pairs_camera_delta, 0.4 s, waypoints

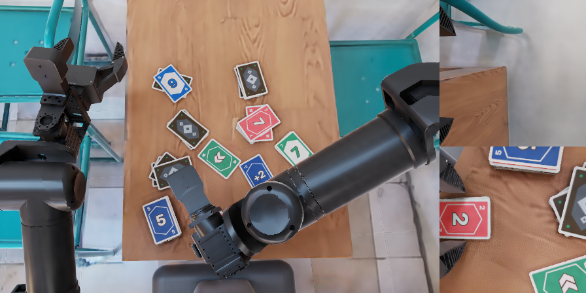R 0 181 705, 0 23 97, 85 -51 12, 61. L -248 -217 705, 11 -85 51, 99 11 -4, 94. Camera 750, 0 -24 -97

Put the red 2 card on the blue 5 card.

R: position x=+3 y=+2 z=+8 rotation rx=+0.0 ry=+0.2 rz=+0.2 grip=+1
